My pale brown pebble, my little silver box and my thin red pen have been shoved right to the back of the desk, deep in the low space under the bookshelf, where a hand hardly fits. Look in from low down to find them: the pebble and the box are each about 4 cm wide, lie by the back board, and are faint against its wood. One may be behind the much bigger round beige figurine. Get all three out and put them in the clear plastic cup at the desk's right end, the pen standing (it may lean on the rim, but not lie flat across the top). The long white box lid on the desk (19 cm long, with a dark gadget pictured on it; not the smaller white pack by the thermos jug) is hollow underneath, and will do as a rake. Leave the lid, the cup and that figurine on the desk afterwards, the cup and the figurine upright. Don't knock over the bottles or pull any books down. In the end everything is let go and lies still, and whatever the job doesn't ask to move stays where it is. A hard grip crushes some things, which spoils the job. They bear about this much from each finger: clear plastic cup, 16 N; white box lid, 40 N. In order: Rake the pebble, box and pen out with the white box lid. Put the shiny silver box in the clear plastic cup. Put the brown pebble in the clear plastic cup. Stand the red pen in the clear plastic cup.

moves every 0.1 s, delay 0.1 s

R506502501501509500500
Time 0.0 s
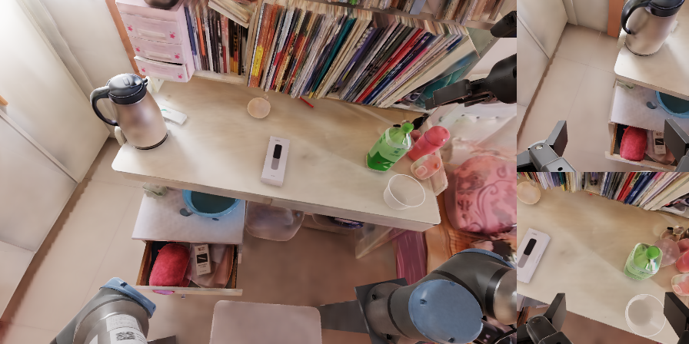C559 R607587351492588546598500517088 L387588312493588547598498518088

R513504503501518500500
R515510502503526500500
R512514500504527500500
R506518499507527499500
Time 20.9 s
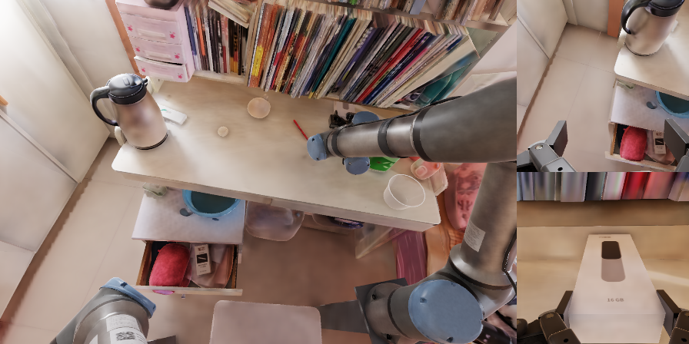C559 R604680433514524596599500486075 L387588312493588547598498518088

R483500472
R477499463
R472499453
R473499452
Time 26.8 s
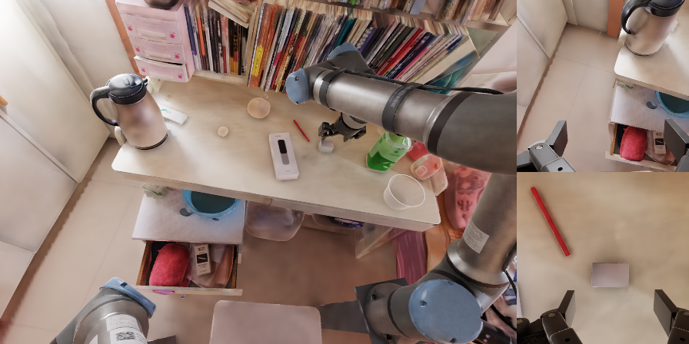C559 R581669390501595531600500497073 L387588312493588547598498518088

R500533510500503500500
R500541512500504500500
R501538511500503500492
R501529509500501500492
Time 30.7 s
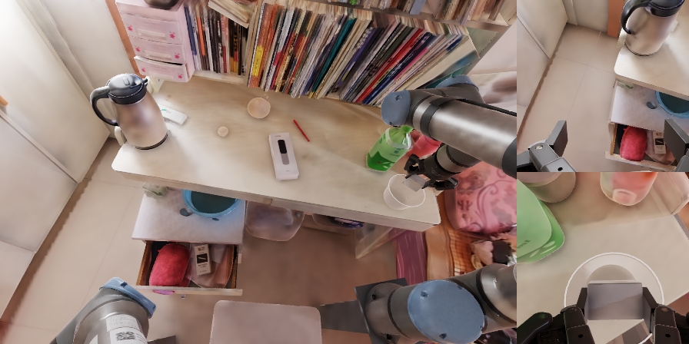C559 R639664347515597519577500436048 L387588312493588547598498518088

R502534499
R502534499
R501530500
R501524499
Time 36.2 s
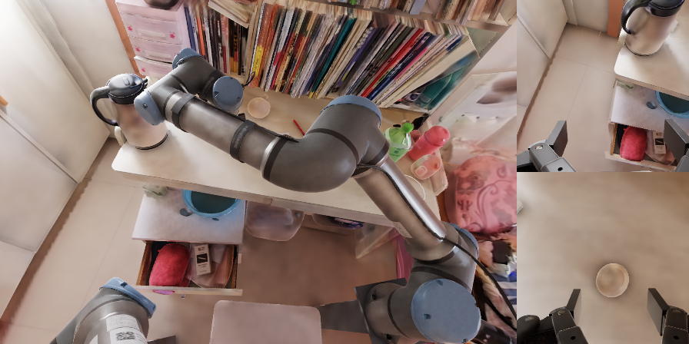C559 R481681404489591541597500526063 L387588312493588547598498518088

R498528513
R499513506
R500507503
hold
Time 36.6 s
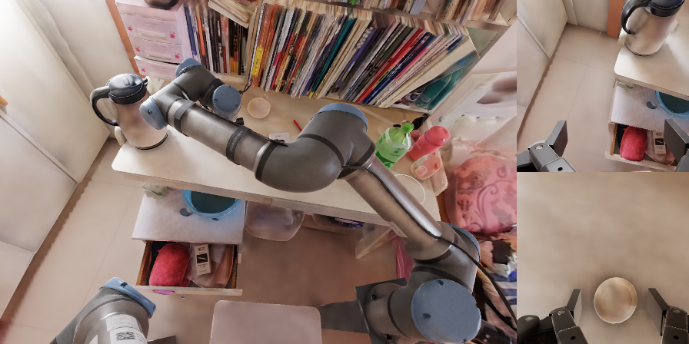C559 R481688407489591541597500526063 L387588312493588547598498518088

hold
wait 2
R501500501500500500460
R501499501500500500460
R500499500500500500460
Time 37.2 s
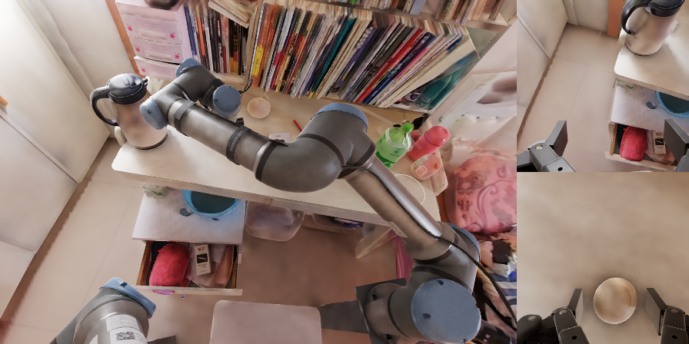C559 R481688408489591541597500526044 L387588312493588547598498518088

R500499500500500500460
R500492498500500500461
R501484497500500500461
R504464493500501500461
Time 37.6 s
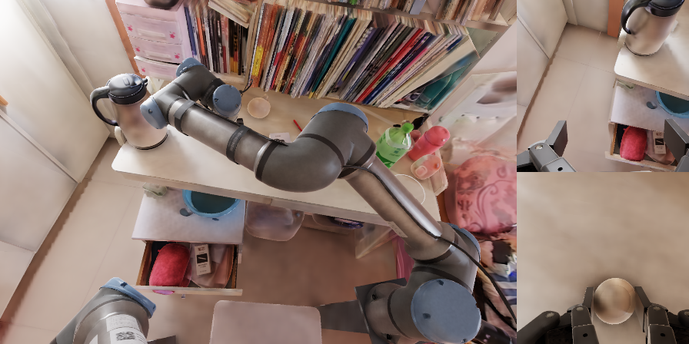C559 R481686407489591541597500526039 L387588312493588547598498518088

R506450489
R523445480499503500490
R538451473498505501490
R556468468497508501490
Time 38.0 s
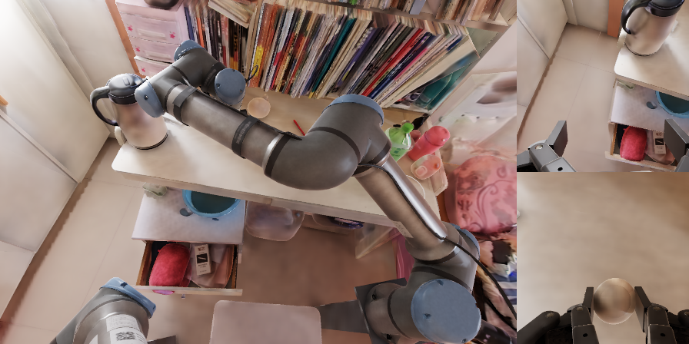C559 R489669401491591540597500523039 L387588312493588547598498518088

R563482468496510501490
R568493467495511501490
R567493467496511502490
R567494467496510502490
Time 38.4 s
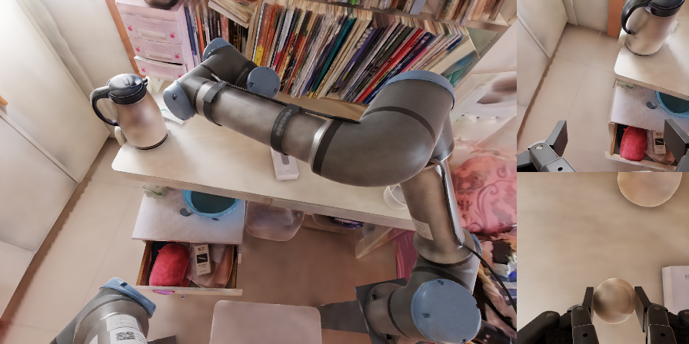C559 R513664389494593535599502510039 L387588312493588547598498518088

R567495467496510501490
R567495468495510501490
R567495468496511501490
R567495468496511502490
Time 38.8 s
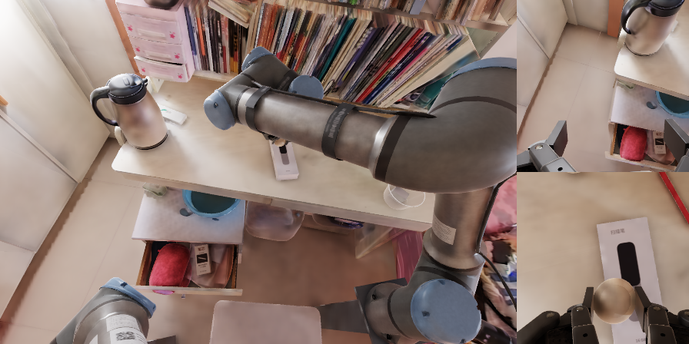C559 R538663377497595531600504497039 L387588312493588547598498518088

R568496467496510501490
R567496467496510501490
R568495466496510501490
R567496467496511502490
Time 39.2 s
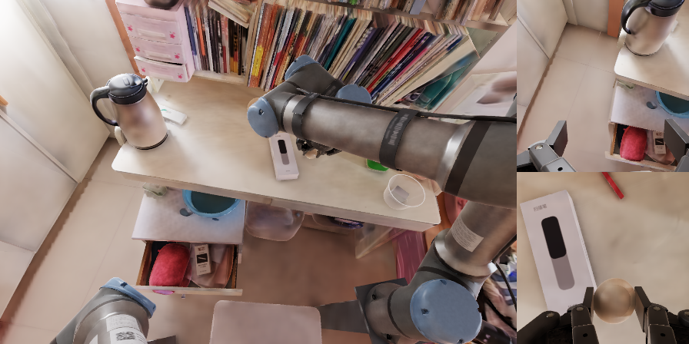C559 R562662365500597526599504484039 L387588312493588547598498518088

R568496468495511502490
R568498470495512501490
R569498470495513501490
R570500472494515501490
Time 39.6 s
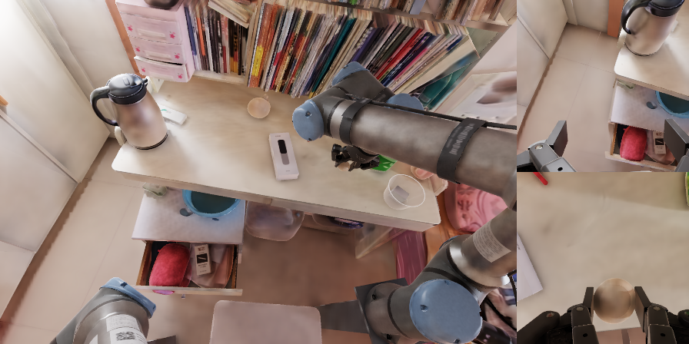C559 R588661354502598519595504469039 L387588312493588547598498518088

R570500473493516502490
R571502476493516502490
R572503476493517502490
R567504479493516501490
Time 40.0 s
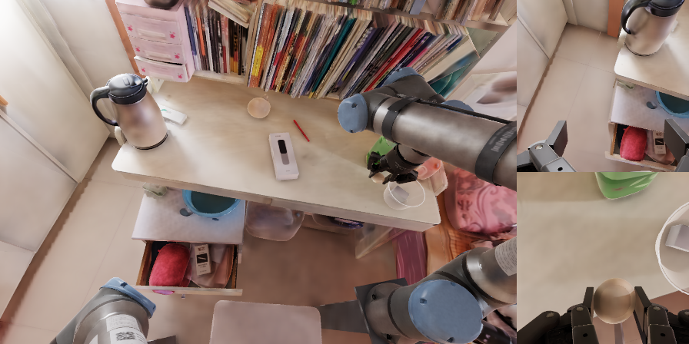C559 R610661346503599511588503452039 L387588312493588547598498518088

R561503480493515501490
R543502486495511501490
R531501491497508501490
R513501496499503500490
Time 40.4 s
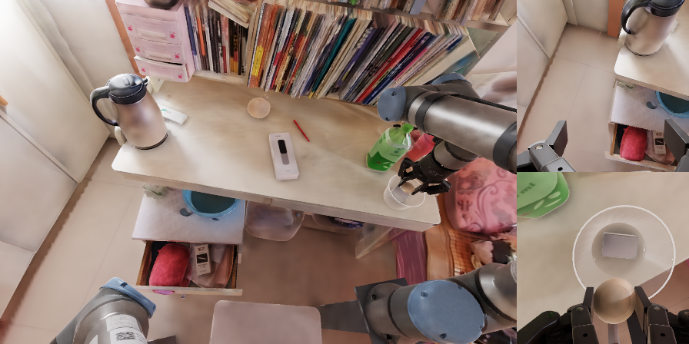C559 R631662339502600503577500436039 L387588312493588547598498518088

R506500498
hold
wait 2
R500507501498500502490
R500515501497500503490
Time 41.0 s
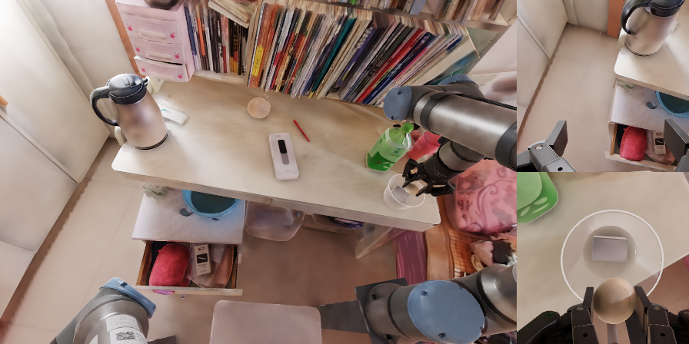C559 R633663339502600502577500436039 L387588312493588547598498518088

R500527500496500504490
R500533500496500503490
R500534499497500502490
R500530500
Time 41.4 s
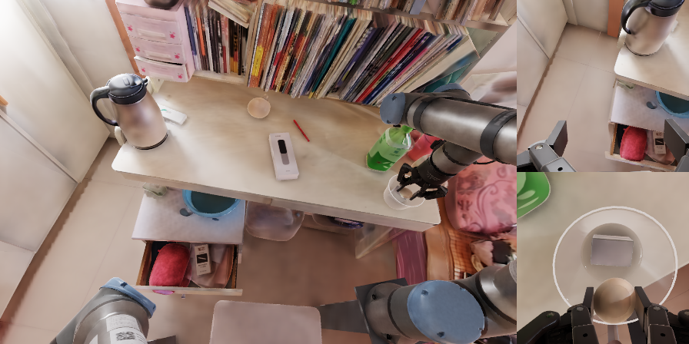C559 R633674339498600497577500436039 L387588312493588547598498518088

R500524499
R501521500
R501513499
R500507499
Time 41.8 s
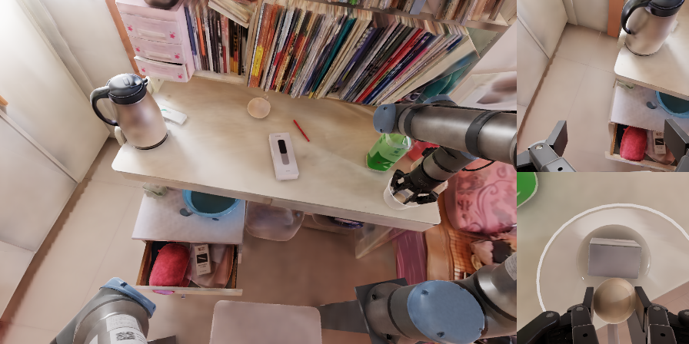C559 R633680339498600497577500436039 L387588312493588547598498518088

R500503499500501500514
R500504500500501500508
R500503500500500500508
hold
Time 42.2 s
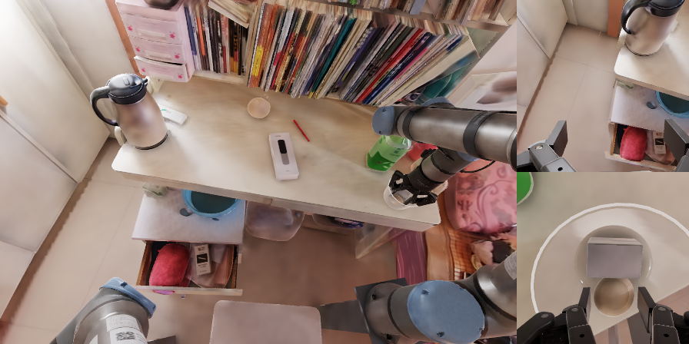C559 R633682339498600498576500435047 L387588312493588547598498518088

hold
hold
hold
R500492500
R500483500
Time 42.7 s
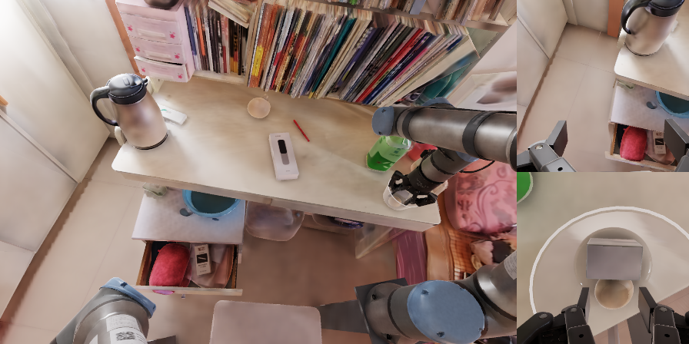C559 R633682339498600497577500436047 L387588312493588547598498518088

R498462501
R497448502
R476448510507494500500
R456458518513488499500
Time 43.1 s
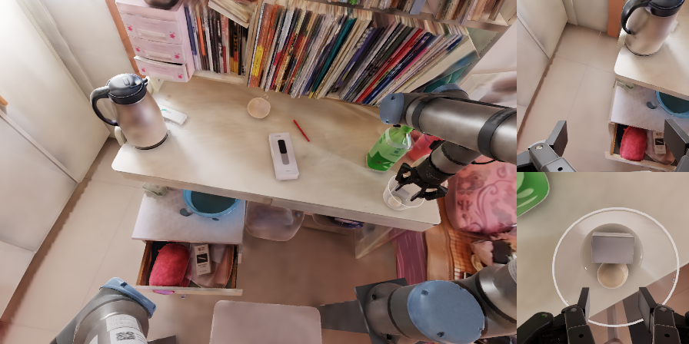C559 R631666340498600499577501437047 L387588312493588547598498518088

R436477527519483498500
R433489530520482497500
R431500535522480497500
R433501539523478497500
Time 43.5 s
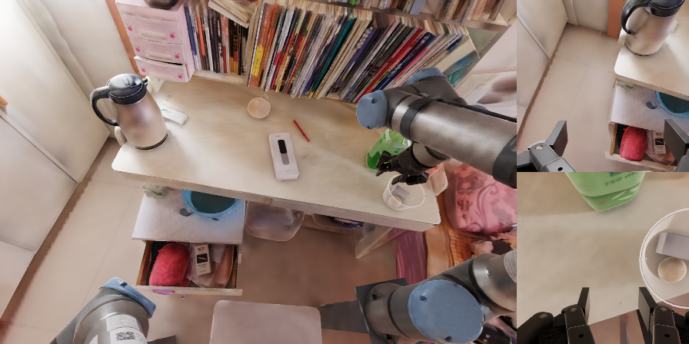C559 R607660350499597524590512458047 L387588312493588547598498518088

R439506546525477497500
R443509551527476497500
R453515557528475496493
R458518560527475496493
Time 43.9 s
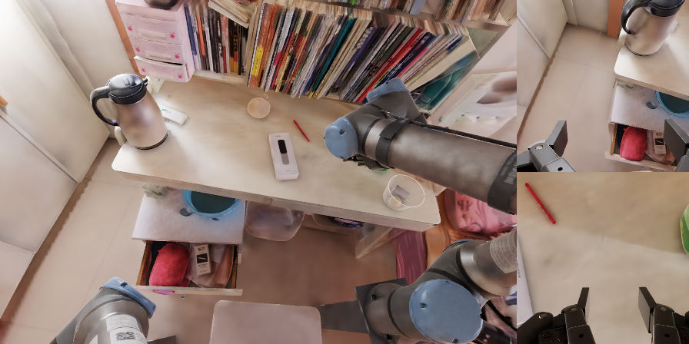C559 R585663368490584553598517492047 L387588312493588547598498518088

R464521561527475496490
R464521562527475496500
R468520557525476496493
R470518553523478497500
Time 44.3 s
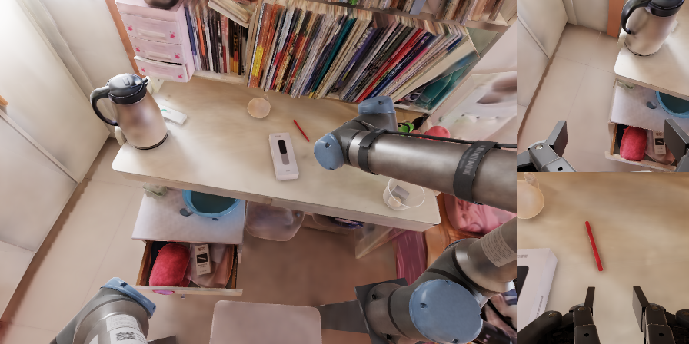C559 R572671391473563573596508528036 L387588312493588547598498518088

R479513537517484498500
R485509527512489499500
R493504512505495499500
R498502506
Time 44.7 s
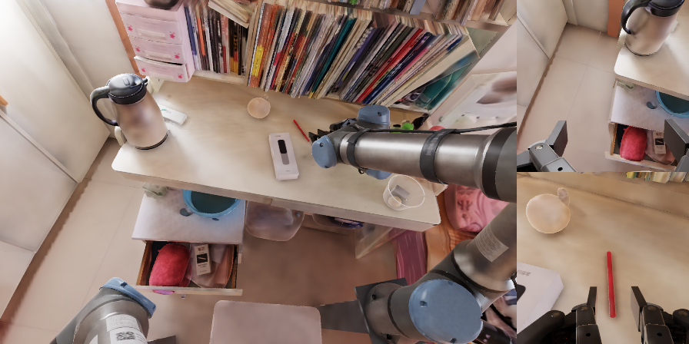C559 R565675402461550577590500545033 L387588312493588547598498518088

hold
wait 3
R497507505
R495515509
R492525515
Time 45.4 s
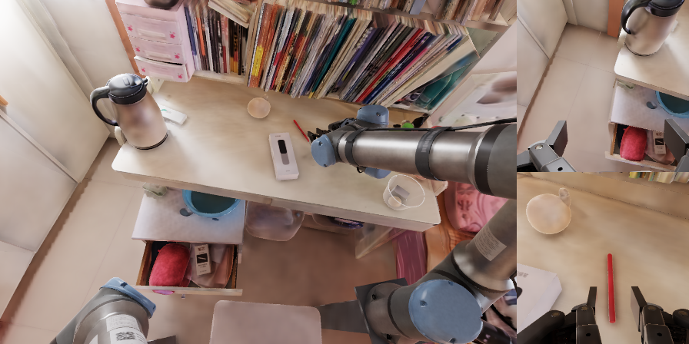C559 R565676403461550577589500545033 L387588312493588547598498518088

R492530518
R495526513500501500493
R498520505500501500493
R500509500500500500494
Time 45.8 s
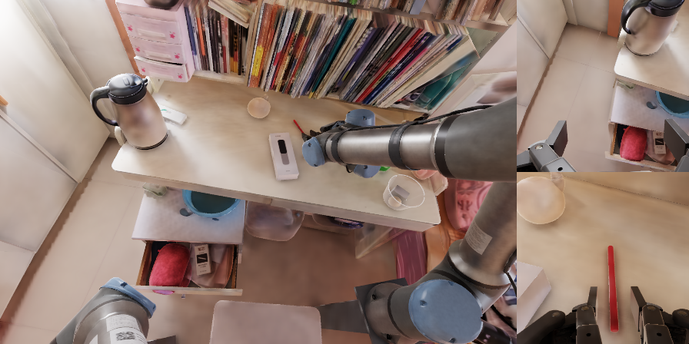C559 R563686408462550578590500544026 L387588312493588547598498518088

R499505499
hold
hold
hold
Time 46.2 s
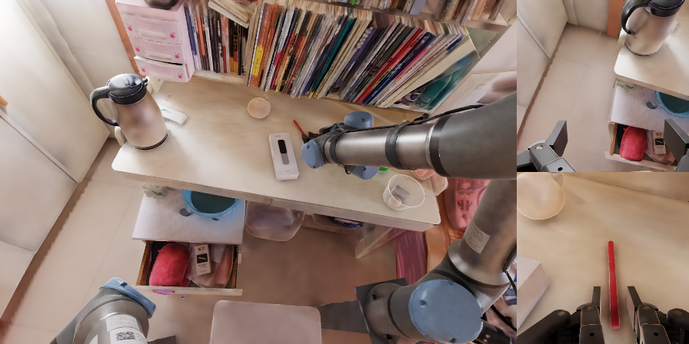C559 R562687408461550577590500545026 L387588312493588547598498518088

R500500500500500500474
R500499500500500500474
R500499500500500500476
R500499500500500500492
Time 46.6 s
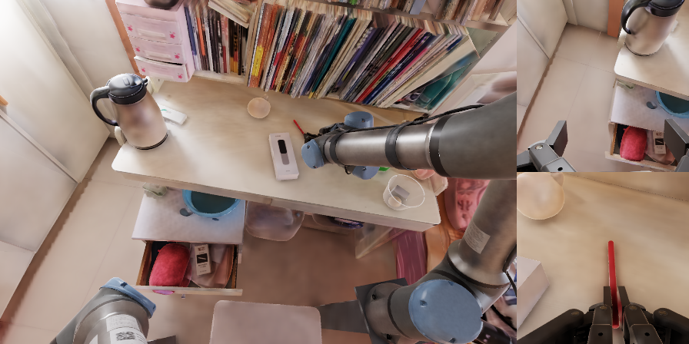C559 R563687408461550577590500545007 L387588312493588547598498518088

R501492496500500500494
R503485492500500500494
R507469480499501499494
R511460472497501499494
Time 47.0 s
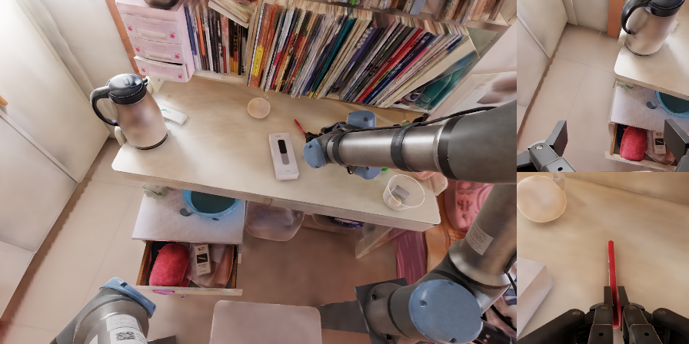C559 R564683405462551577590500544007 L387588312493588547598498518088

R519452458492501497494
R525454452488500495494
R530459444483500492494
R532464442481501492494
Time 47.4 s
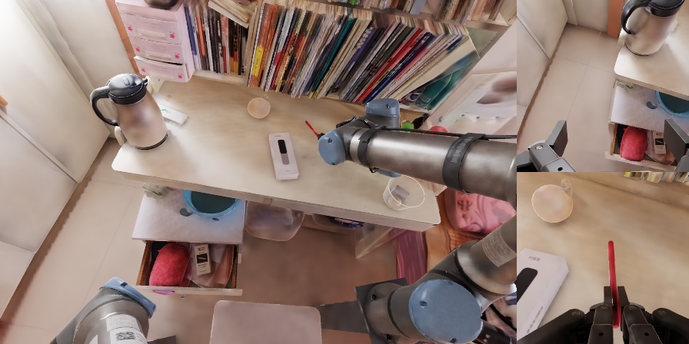C559 R572666388466563569590500544007 L387588312493588547598498518088

R534466441479502491494
R535465441480502491494
R536466442479501491494
R537467442479501491494
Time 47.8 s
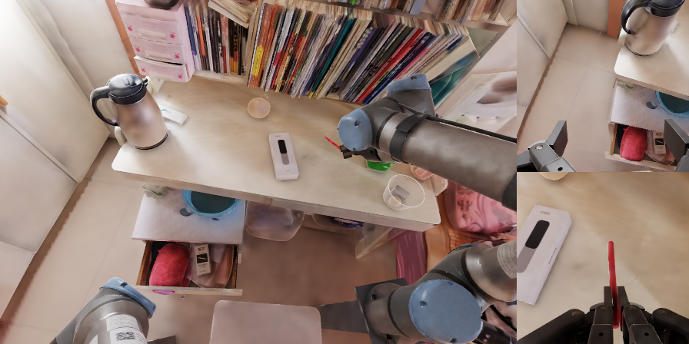C559 R585654366476583550591501542007 L387588312493588547598498518088

R543471445478501491494
R549474447478501490494
R558482454478502490494
R563488459478502490494
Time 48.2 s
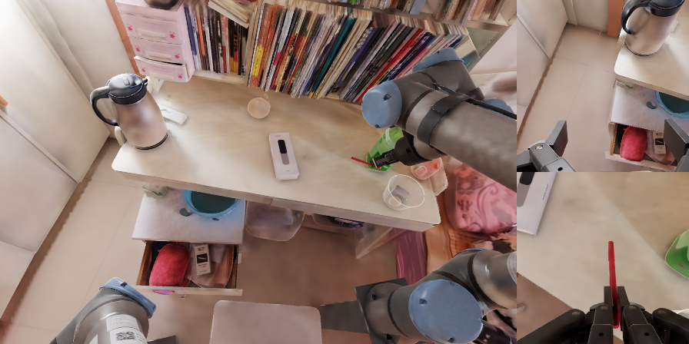C559 R603644347488596525592501540007 L387588312493588547598498518088

R569496467478502491494
R571500472478501491494
R567503477480501492494
R563503480481501492494
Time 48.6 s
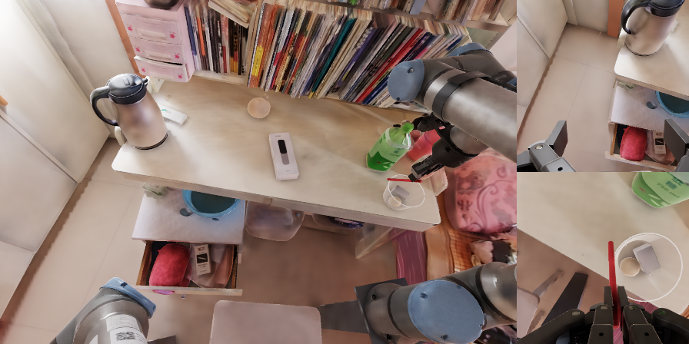C559 R628644336500600498592500538007 L387588312493588547598498518088

R546503486486501494494
R532502490490500496494
R514501495496500498494
R506500498
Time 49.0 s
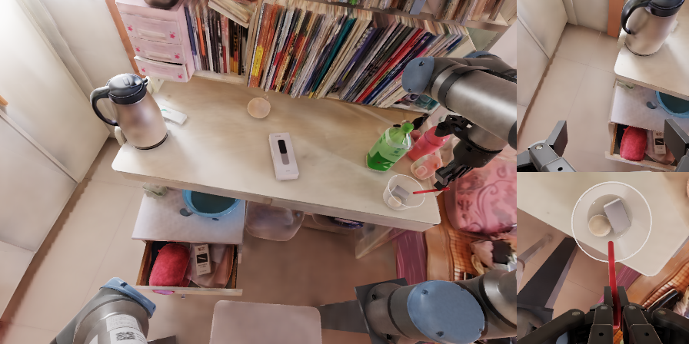C559 R642644331506598484593500538007 L387588312493588547598498518088

hold
hold
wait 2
R501508501500496500494
R502516501499492499494
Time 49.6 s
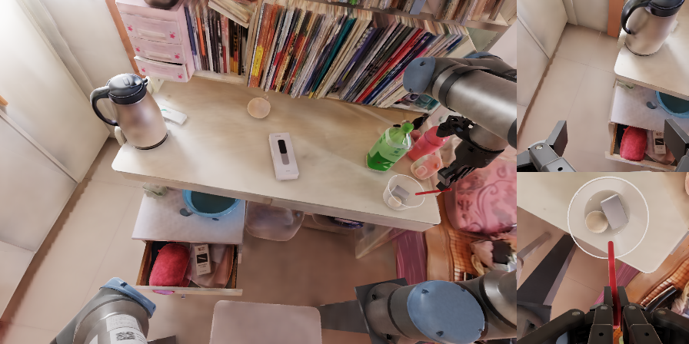C559 R642645332507598484592500538007 L387588312493588547598498518088

R503530501498489499494
R503537502498488499494
R502537501498492500494
R501532500499496500494
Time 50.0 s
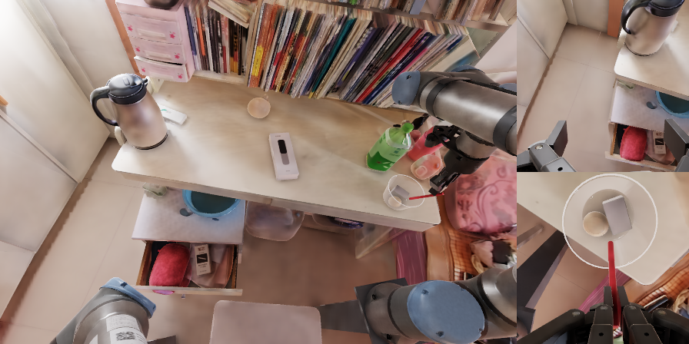C559 R643657332510598483586500551007 L387588312493588547598498518088

R500525499
R500522500
R500514500
R500508500
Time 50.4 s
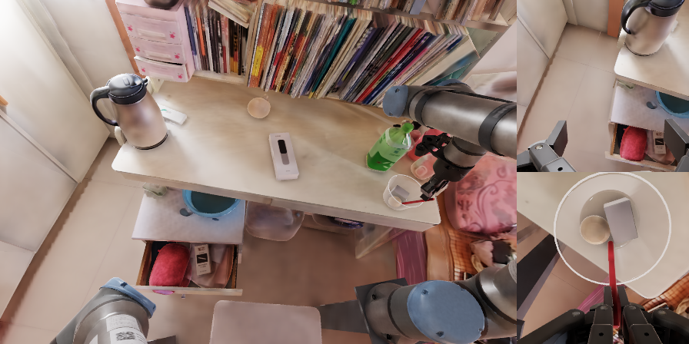C559 R643665332510598483586500551007 L387588312493588547598498518088

R500503499500500500522
R500503499500500500522
R500502499500500500522
R500501500500500500509
